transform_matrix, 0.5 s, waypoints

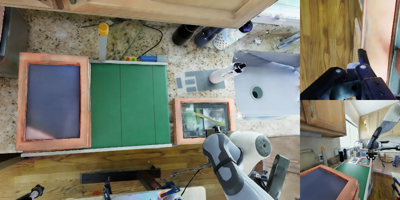R 374 -316 43, 0 0 -100, 100 0 0, 31. Camera 452 199 934, 13 -25 -96, -4 -97 24
matrix: 0.001 1.000 -0.003 0.374 1.000 -0.001 -0.004 -0.316 -0.004 -0.003 -1.000 0.043; gripper: 0.031

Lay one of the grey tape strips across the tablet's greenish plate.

matrix: 0.000 1.000 -0.008 0.373 1.000 0.000 0.003 -0.315 0.003 -0.008 -1.000 0.043; gripper: 0.036
